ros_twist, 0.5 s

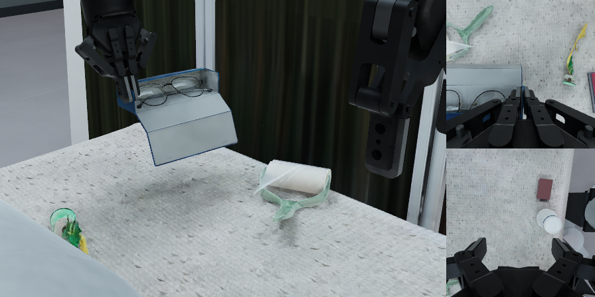R 328 -247 308, -1 2 -100, -100 -1 1, 85. L 515 305 181, -5 -34 -94, -99 14 0, 3. Camera -27 -415 460, 66 64 -39, 70 -72 0

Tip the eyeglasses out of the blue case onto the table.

right_twist: {linear: {x: 0.000, y: 0.000, z: 0.000}, angular: {x: 0.00, y: 0.00, z: 0.00}}
right_gripper: {position: 0.085}
left_twist: {linear: {x: -0.105, y: -0.103, z: 0.012}, angular: {x: 0.00, y: 0.01, z: -0.39}}
left_gripper: {position: 0.000}
